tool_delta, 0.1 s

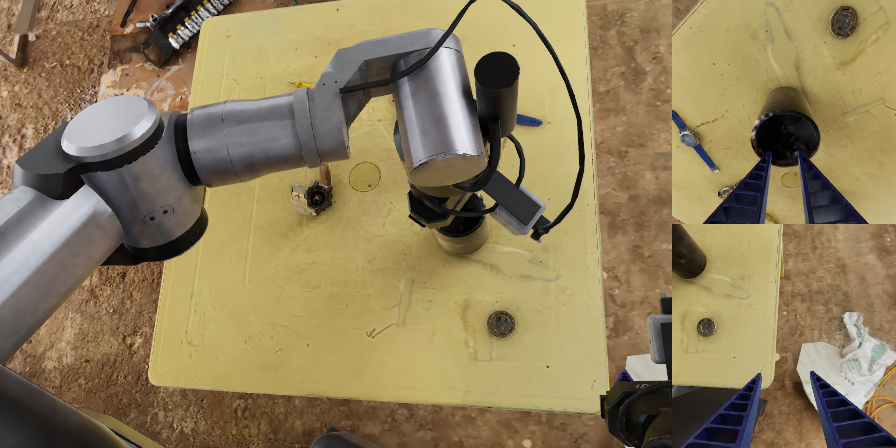R 143 727 42, -2 87 50, 100 1 2, 49. L -54 735 259, 0 100 0, -63 0 -78, 29. Camera 858, -26 92 30, 96 28 0

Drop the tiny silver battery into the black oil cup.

R500500500500500500501 L500500489500500500501
